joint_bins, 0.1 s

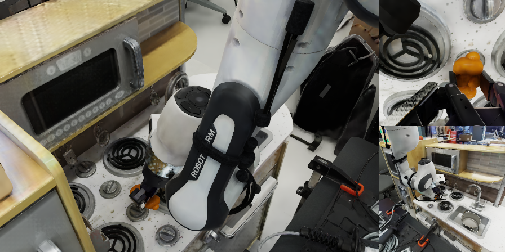R joints 6 56 3 -114 -2 190 4, 620 115 126, 33 10 -94, -10 99 7, 36. Camera 241 400 804, 47 -53 -70, -75 -67 0

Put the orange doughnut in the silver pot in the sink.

122 128 130 128 125 127 126 0
